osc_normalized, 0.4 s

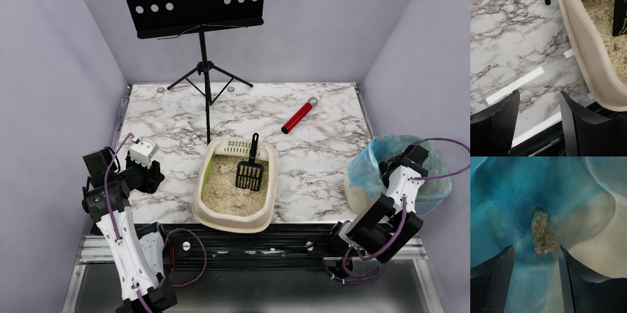R 172 -458 79, 24 -21 -95, -67 -74 -1, 52. L 179 288 235, 72 -39 -57, -47 -88 0, 47. Camera -161 42 950, 48 0 -88, 0 -100 0

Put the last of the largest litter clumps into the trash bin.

[0.075, -0.070, 0.580, -0.127, -0.138, 0.003, -0.24, 0.000, 0.000, 0.000, 0.000, 0.000, 0.000, -0.13]
